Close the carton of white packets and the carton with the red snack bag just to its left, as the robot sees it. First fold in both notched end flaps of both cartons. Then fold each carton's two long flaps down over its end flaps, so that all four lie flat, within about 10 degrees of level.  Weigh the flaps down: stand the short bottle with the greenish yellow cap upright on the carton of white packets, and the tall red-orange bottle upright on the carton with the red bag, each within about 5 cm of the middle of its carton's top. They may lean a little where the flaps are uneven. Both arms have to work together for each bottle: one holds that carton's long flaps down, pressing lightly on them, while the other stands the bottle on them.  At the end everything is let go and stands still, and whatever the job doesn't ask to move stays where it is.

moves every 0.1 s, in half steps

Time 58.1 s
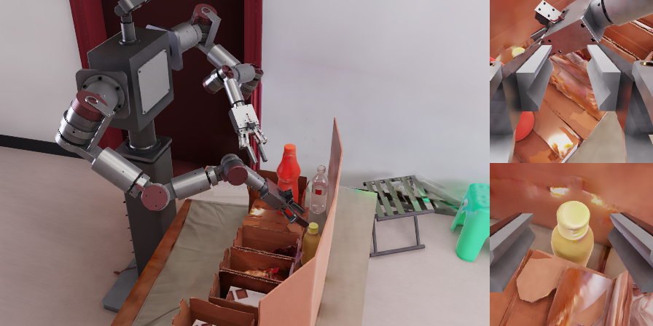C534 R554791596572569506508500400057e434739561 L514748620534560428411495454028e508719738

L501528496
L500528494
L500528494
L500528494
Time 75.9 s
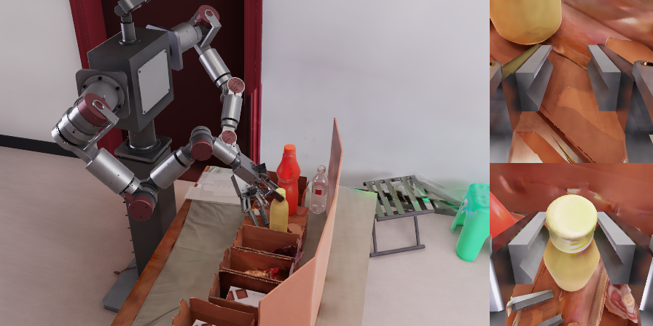C534 R531768601573568505507499400034e422748577 L516808606535560428412496453028e489731730

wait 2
R500500500500500500524
R500500500500500500524
R500500500500500500521
R500500500500500500505
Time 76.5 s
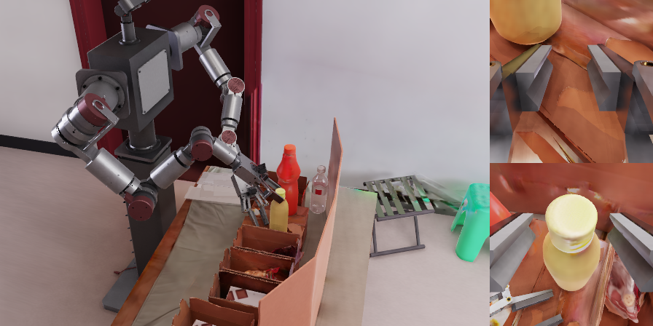C534 R531768601573568505507499400056e422748577 L516808606535560428412496453028e489731730

hold
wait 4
R494488500 L498488505
R489476500 L495476510
R480458499 L495460521
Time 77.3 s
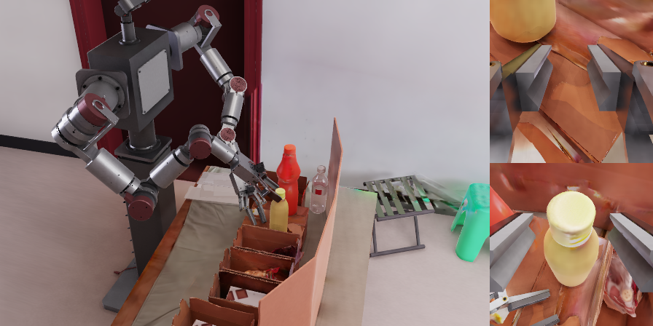C534 R529766601572569505507499400056e422748577 L513805608534560428411495454028e492731733

R472444499 L493448528
R459434498 L489436540
R450428497 L484430550
R446426496 L483430555
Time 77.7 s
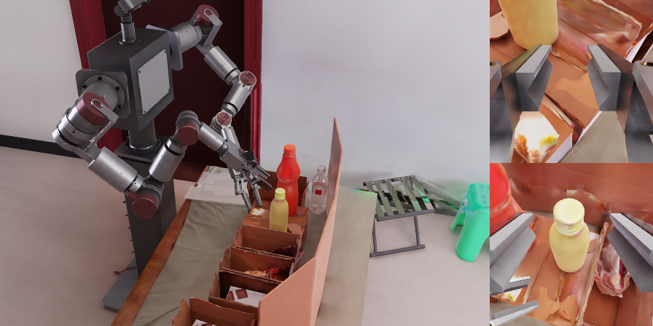C534 R520753600572569504507499400056e427745578 L509792616534560428411495454028e501728740

R446426496 L483430555
R455436499 L486440545
R466448499 L489452536
R483470500 L496476518
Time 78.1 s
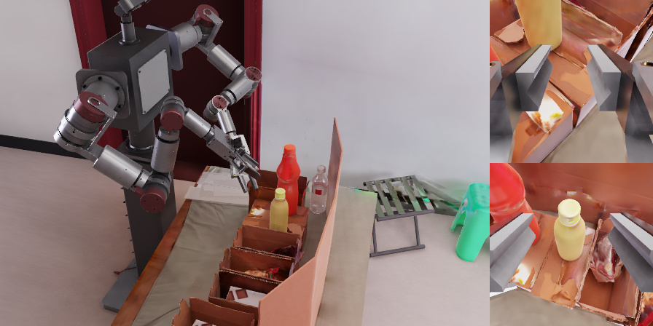C534 R511742599572569504507499400056e432740579 L506781624534560428411495454028e507726745

R497488499 L499494504
hold
hold
hold
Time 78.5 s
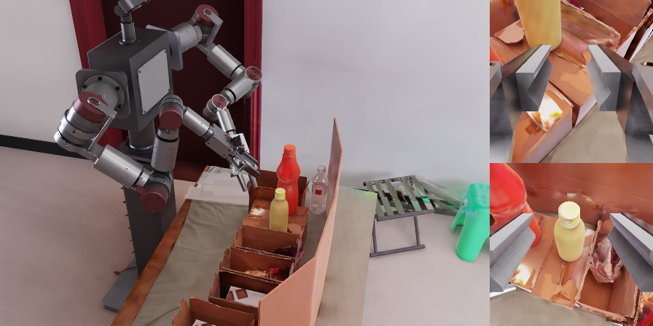C534 R511741599573569504507499400056e433739579 L506780624534560428411495454028e507726745

hold
hold
hold
hold
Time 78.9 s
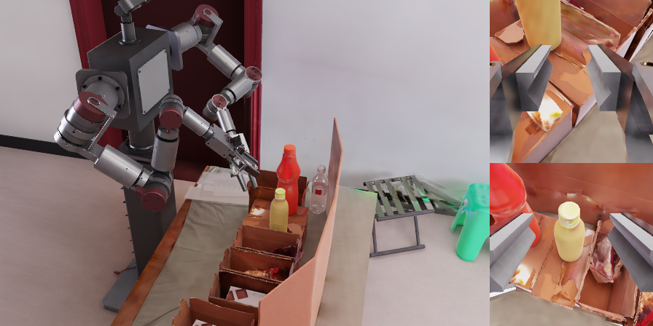C534 R511741599573569504507499400056e433739579 L506780624534560428411495454028e507726745

hold
hold
hold
hold
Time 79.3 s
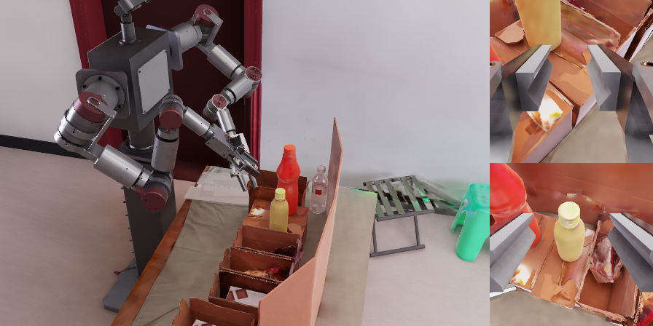C534 R511741599573569504507499400056e433739579 L506780624534560428411495454028e507726745

done
